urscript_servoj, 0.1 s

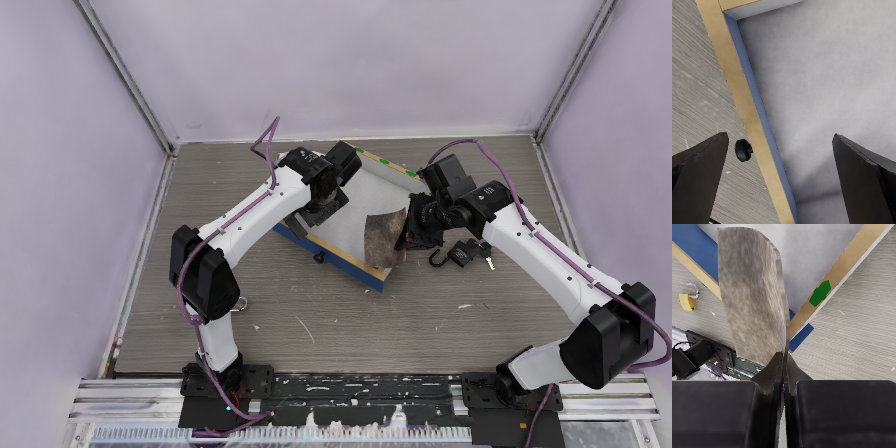R joints 32 83 76 -51 -14 40, 252 -70 196, 29 48 -82, 1 -86 -50, 2. L joints -38 106 101 -77 -28 -81, 323 118 175, 39 29 -87, 69 -72 7, 87. Camera -167 8 939, 53 7 -85, 4 -100 -5
servoj([0.5608, 1.4493, 1.3223, -0.8926, -0.2468, 0.7067]) # right
rq_move(248) # right
servoj([-0.6653, 1.8419, 1.7656, -1.3457, -0.4945, -1.4074]) # left
rq_move(9) # left

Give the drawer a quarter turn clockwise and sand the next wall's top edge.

rq_move(255) # right
servoj([-0.6955, 1.8231, 1.6845, -1.4551, -0.5556, -1.7013]) # left
rq_move(7) # left
